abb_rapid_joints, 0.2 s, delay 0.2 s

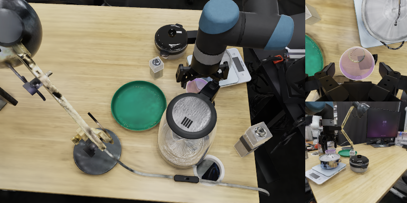R joints -184 -93 130 -127 -90 78, 400 107 103, 0 1 -100, -99 -13 0, 85. Camera 509 521 789, 4 -45 -89, -100 -7 -1
MoveAbsJ [-184.0,-92.7,130.0,-127.3,-89.9,78.4], vmax, fine, tool0;
g_MoveTo 84.6;

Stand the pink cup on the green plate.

MoveAbsJ [-183.9,-90.3,131.8,-131.6,-89.9,78.5], vmax, fine, tool0;
g_MoveTo 84.8;
